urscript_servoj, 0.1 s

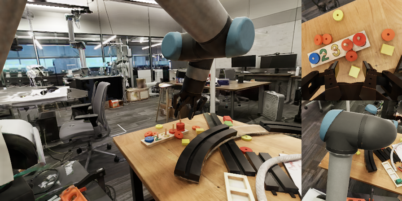R joints -184 -65 95 -116 -72 -68, 613 174 106, -5 31 -95, 89 -41 -19, 48. Camera 162 -228 302, 58 79 -22, 80 -60 -5
servoj([-3.2031, -1.1290, 1.6617, -2.0287, -1.2521, -1.1844])
rq_move(112)

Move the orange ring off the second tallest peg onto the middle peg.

servoj([-3.2154, -1.1339, 1.6736, -2.0329, -1.2346, -1.2466])
rq_move(111)
